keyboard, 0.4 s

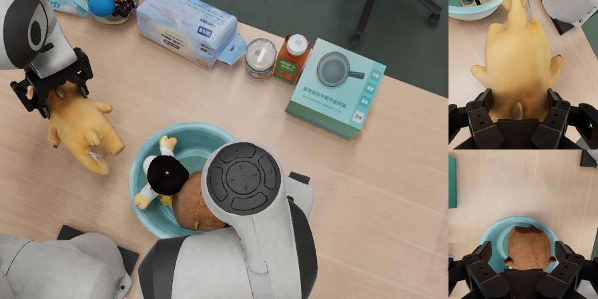R 28 757 66, 3 100 3, -31 3 -95, 85. L -303 854 259, 1 93 -38, -78 -23 -58, 67. Camera 1008, 0 98 19, 100 0 0

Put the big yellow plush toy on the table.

R> a6 f11 L> a1 f26 e2 l2 x40
